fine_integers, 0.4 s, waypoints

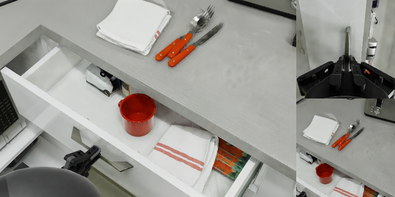R 621 71 -78, 67 -72 -18, 12 -13 98, 14. Camera 154 32 750, 58 -11 -80, -19 -98 0
62087,7115,-7845,16589,6577,5468,1362

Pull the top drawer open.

59737,9632,-7645,16602,6542,5471,0
